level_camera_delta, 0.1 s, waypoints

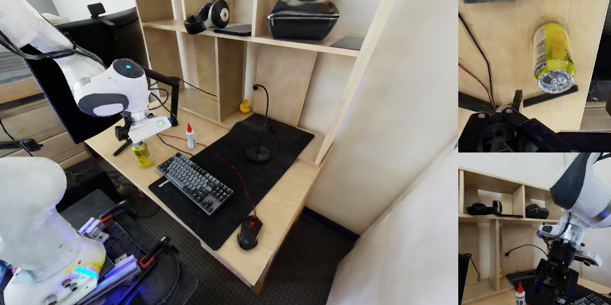R -371 447 618, -33 88 34, -71 0 -70, 88. Camera 628, 0 65 76, 100 1 0

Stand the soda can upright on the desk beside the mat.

R477556524499500500500
